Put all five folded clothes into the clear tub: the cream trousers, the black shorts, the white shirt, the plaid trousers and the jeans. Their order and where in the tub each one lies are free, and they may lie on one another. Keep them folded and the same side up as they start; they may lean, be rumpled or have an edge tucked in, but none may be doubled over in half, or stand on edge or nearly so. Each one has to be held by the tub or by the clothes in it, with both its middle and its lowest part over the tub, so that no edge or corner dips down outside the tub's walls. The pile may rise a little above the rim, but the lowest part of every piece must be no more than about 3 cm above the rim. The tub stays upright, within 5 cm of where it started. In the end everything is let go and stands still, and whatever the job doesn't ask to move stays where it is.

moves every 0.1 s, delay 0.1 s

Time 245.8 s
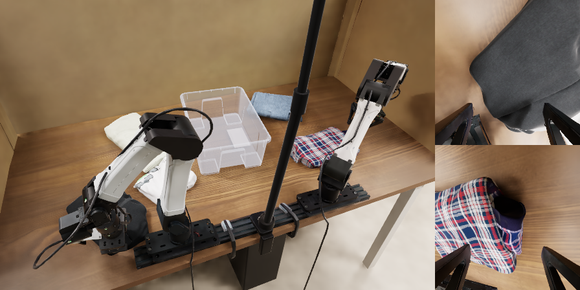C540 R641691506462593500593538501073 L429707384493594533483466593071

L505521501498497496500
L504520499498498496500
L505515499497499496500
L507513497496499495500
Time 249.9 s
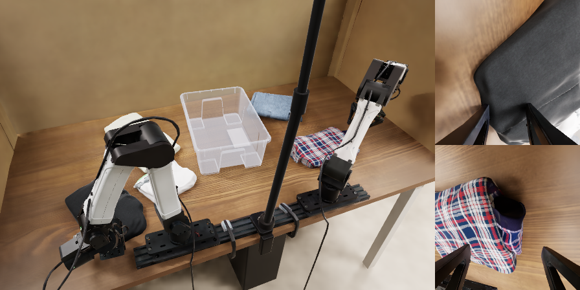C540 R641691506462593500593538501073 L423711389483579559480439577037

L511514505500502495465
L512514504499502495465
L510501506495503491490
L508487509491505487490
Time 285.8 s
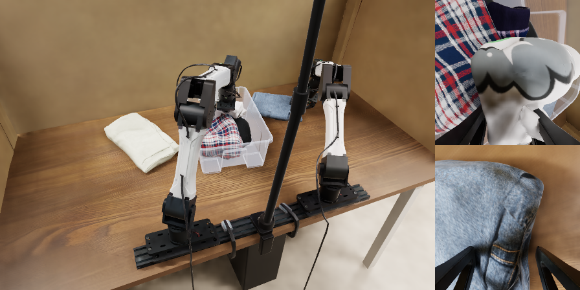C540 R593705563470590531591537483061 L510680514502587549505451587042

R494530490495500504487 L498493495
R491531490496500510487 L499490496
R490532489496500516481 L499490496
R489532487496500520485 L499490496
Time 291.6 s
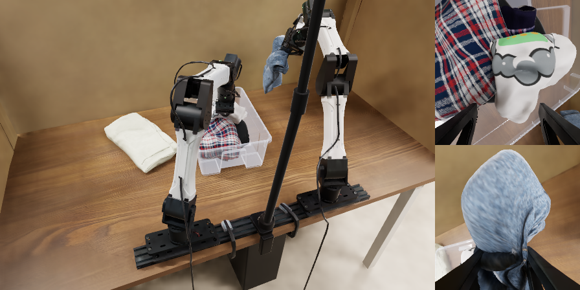C540 R568625557461564566586550502038 L508669504502588547506453588062

R463435453507497518490 L472463477502492499500
R452462446497495516490 L452485480500486500505
R447477443492494515490 L433502479496481500505
R442487433488493512490 L419513478494476501505
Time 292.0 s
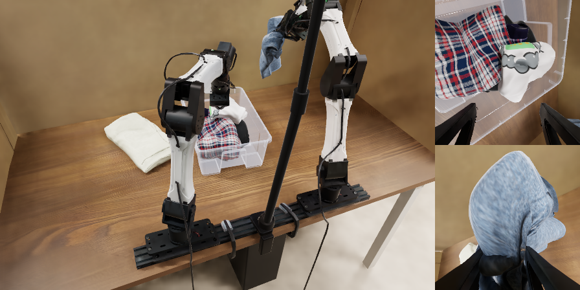C540 R554611543449556565578563508038 L497659495499588548496452588067

R439490426486492510490 L417515477494474500500
R437490421486491507490 L421523477495474500500
R438489421487492505490 L424530477495474500500
R443491426487494502490 L433545480495476499500
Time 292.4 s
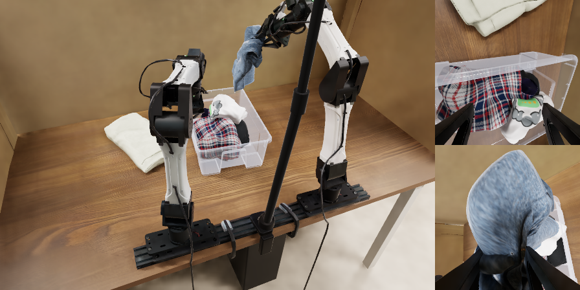C540 R530610518436561546572569508038 L471665487487591540471458586069

R448493431488496500490 L440556483495477499500
R456490443490498500490 L449563484494480499500
R461489453492500501490 L455564484494482499500
R467502466492501497490 L465556487494486499500
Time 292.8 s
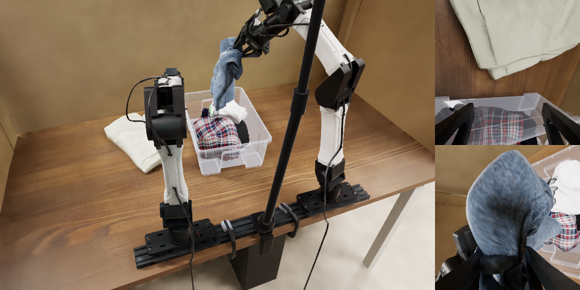C540 R514608495432567531572569507038 L456680482481592535453460579069

R469516473492501493490 L472551488493489499500
R475538483494500484490 L482534493494493499500
R480554488496498477490 L488521496495495500500
R488564497498496473490 L492514498497497500500
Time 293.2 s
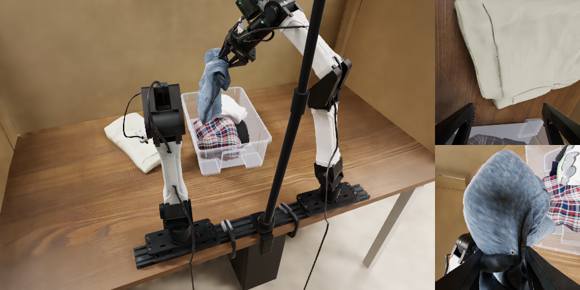C540 R502617482441578518580560505038 L449691479479593530445464575069

R493568503501494472490 L493513498497497500500
R498552507504495477490 L493513498497498500500
R503540505504495481490 L493513498497498500500
R504524505503497488490 L495511498497498500500
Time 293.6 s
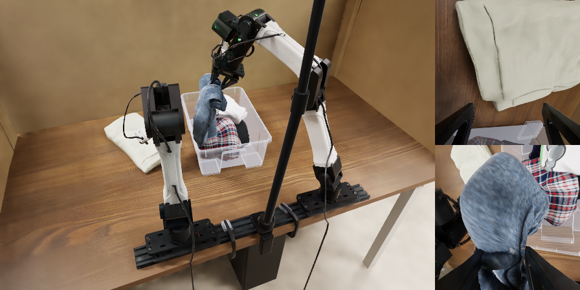C540 R499634482459590513591540510038 L448692479479593529444464575069

R505514504503499492490 L497507498
R505510503502500495490 L498503499
R505509502501500495490
R504508501501500496490
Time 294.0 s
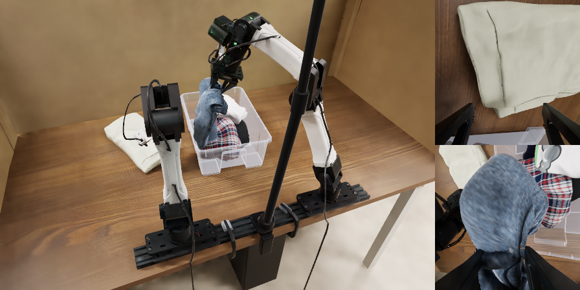C540 R500637482462592514592536512038 L447694479479594527443466575069

R504505502502500497490
R503505501501501497490
R502501501
R501498500
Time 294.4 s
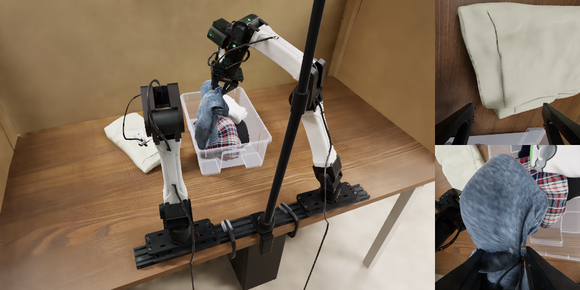C540 R501638483465593514594533512038 L447694479479594527443466575069

R500498500
R500498499
R500498499
hold
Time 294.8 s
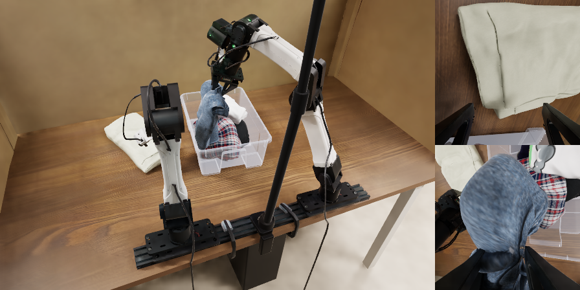C540 R501638483466593515594533512038 L447694479479594527443466575069

hold
hold
hold
hold
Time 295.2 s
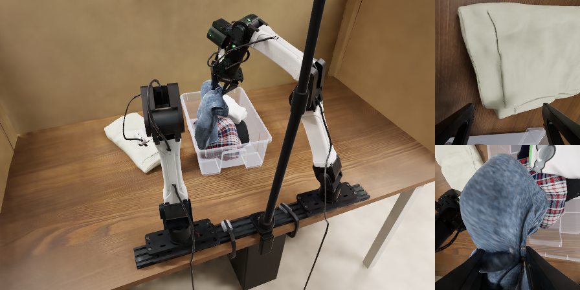C540 R501638483466593515594533512038 L447694479479594527443466575069

hold
hold
hold
hold
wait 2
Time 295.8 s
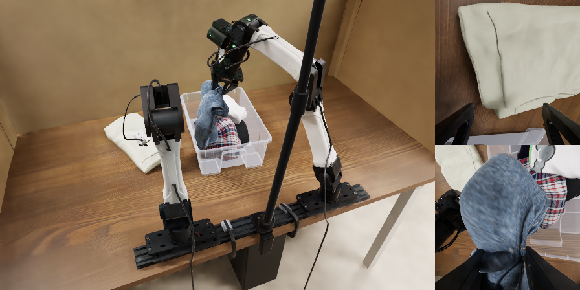C540 R501638483466593515594533512038 L447694479479594527443466575069

hold
hold
hold
hold
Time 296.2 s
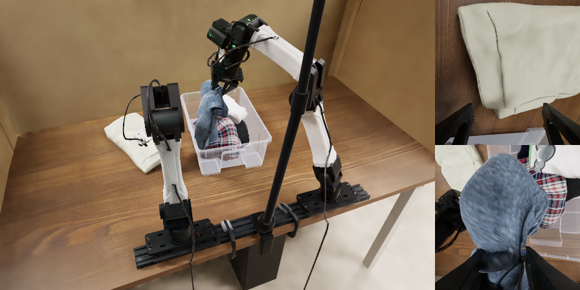C540 R501638483466593515594533512038 L447694479479594527443466575069

hold
hold
hold
hold
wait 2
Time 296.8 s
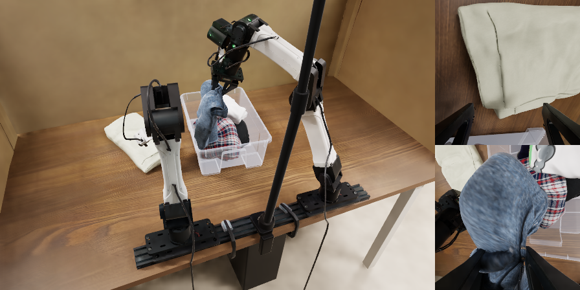C540 R501638483465593515594533512037 L447694479479594527443466575069

hold
hold
hold
hold
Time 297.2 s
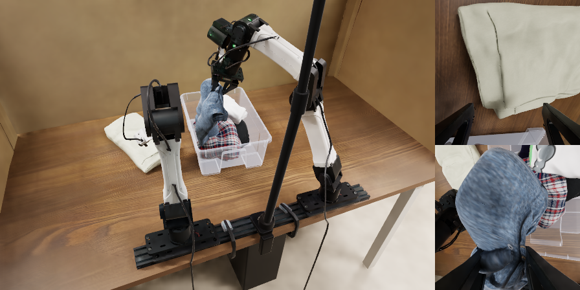C540 R501638483465593515594533512037 L447694479479594527443466575069

hold
hold
hold
hold
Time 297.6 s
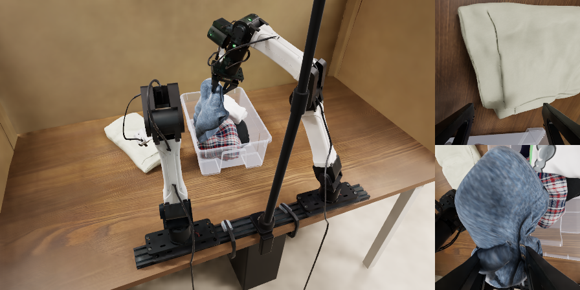C540 R501638483465593515594533512037 L447694479479594527443466575069

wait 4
R512505504499495500490 L500513499499500500500
R524510507498490501490 L500525498498500499500
R539517511498485502490 L501539495496500498489
R548522514498483503490 L501544492495500497489
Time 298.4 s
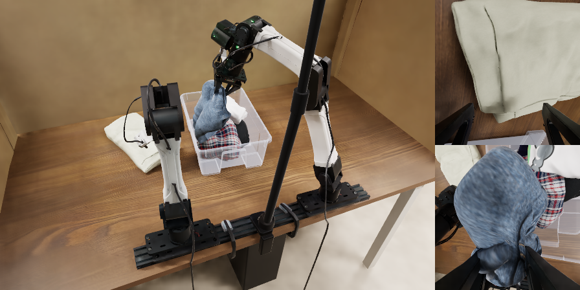C540 R505640484464592513593534515037 L447698479478594527443466575067

R548530512499485501490 L502537493496500497494
R543536509499488500490 L503528494497500497500
R536544507499490498490 L504522497
R533549507499493496490 L504523497
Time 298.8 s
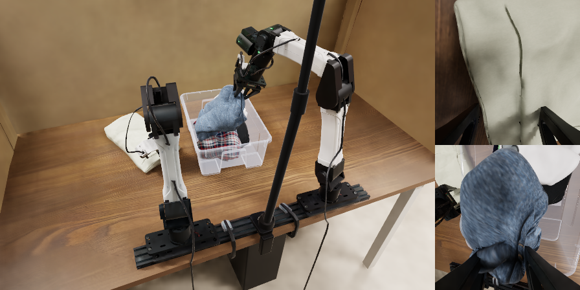C540 R521649490461591510590536523037 L446709478479595524442468575058

R527551506499494495490 L505520495498501498500
R523550504498495495490 L505518491496501497500
R517545503498496495490 L504518492501501501489
R515540502498497496490 L502519494507501506489
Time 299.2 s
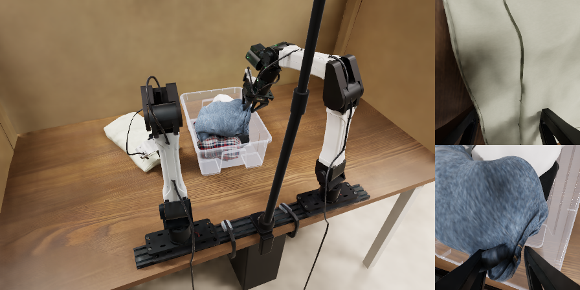C540 R529666492464593509591533527037 L445710481477593529442463573052

R510527500499498497490 L502519492508501509484
R508517499498498497490 L502517490508501510487
R506510499498499497490 L501516489507501511481
R505507500498499498490 L502516488507501512485
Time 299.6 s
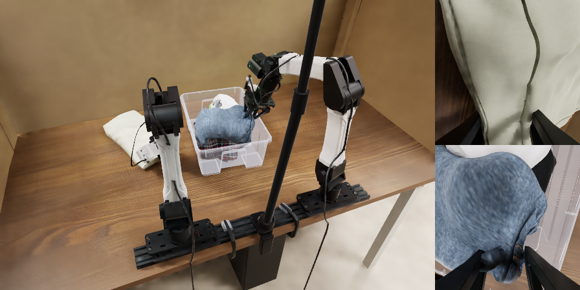C540 R530671492464593509590532528037 L443711485466581547447442562036

R505507501 L504517485501502508465
R505507501 L505517484495502504469
R505507500 L505517485492502501472
R504507500 L505518485492502500477
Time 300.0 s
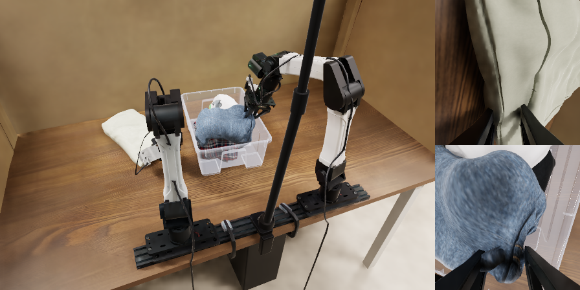C540 R531671493464593509590532529037 L442710487459573555452432555009

R502507499 L507522483491503499492
R501506498 L507522483491503499492
R501506499 L507522482490503499492
R501506499 L507522483491503499492
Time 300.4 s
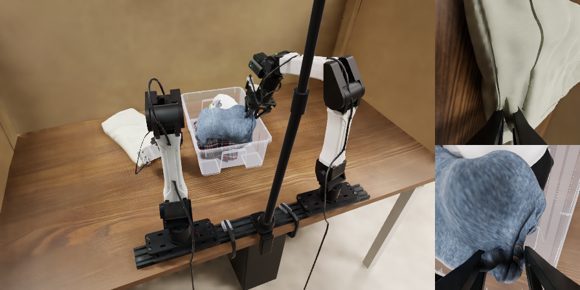C540 R532671493465593509591531529037 L442710487459573554452432555009

R500505499 L507522483491503499492
R500503499 L505513484489503498492
L504504486487502496492
L501487491484502493492
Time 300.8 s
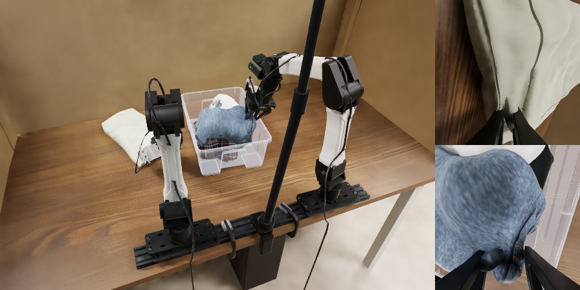C540 R532672493466594508591531528037 L442710486460575552451434557009

L498471497485502491492
L495453508490502490492
L493438520495503491492
L490423530500503492492
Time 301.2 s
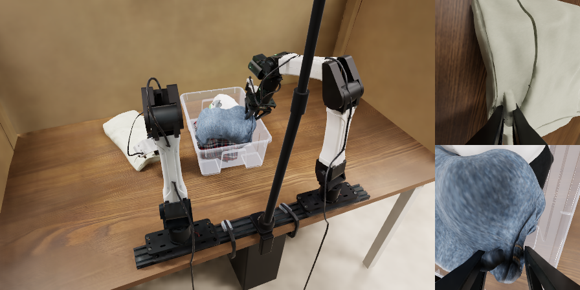C540 R532672493466594508591531528037 L442703479470592527444461573009

L487416535503502493492
L484417536505502494492
L483424534505502496492
L483429532507502499492
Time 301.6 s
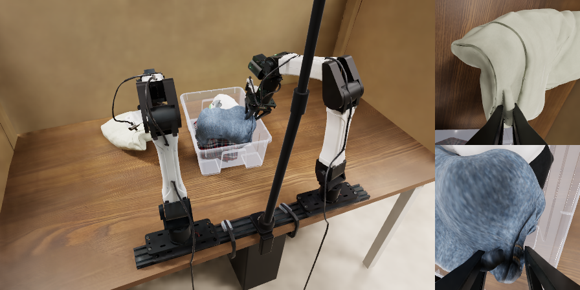C540 R532672493466594507591531528037 L436678489477594525441466573009

L482428532510503502492
L482428531511503504492
L482428530512503505492
L485440526511503505492
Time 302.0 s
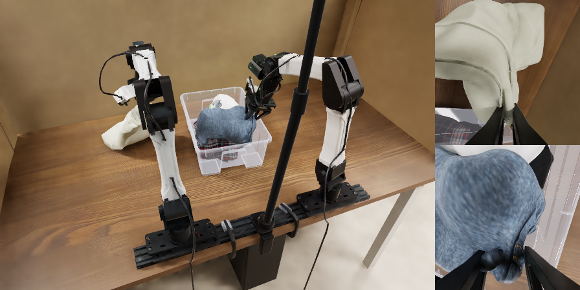C540 R532672493466594507591531528037 L430657498476592531441461571009

L488451521510503505492
L494469512506503503492
L497480507505503502492
L500486504504502502492
